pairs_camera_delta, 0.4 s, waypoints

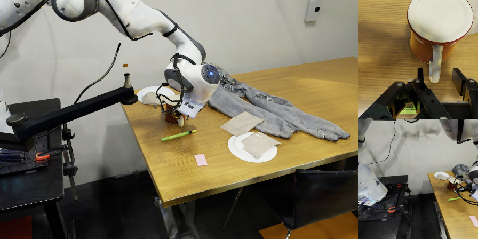R 14 -15 1319, -25 37 89, 92 -20 34, 46. Camera 779, 1 -83 -55

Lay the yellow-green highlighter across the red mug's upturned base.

position x=-3 y=-10 z=-42 rotation rx=-8.4 ry=-22.2 rz=-24.0 grip=+1
